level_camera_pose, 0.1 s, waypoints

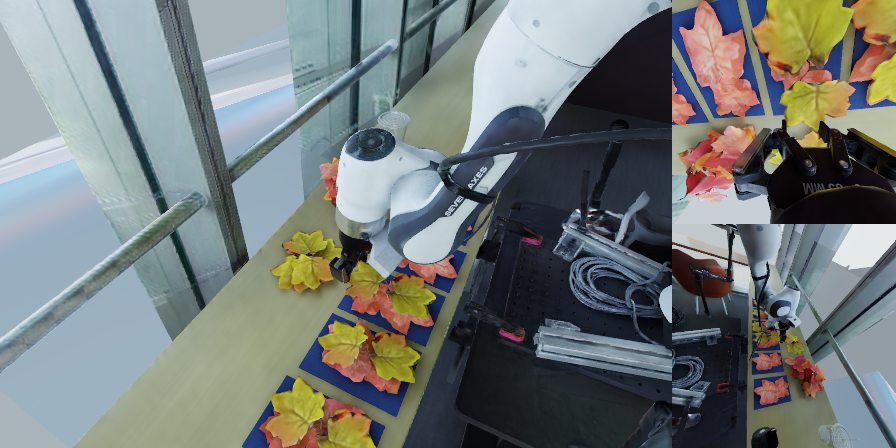R 37 631 545, -4 98 17, -61 11 -79, 57. Camera 682, 0 68 73, 100 0 0
R509658386496598517439511421057

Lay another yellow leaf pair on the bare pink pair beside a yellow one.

R512661386496598518436511424037
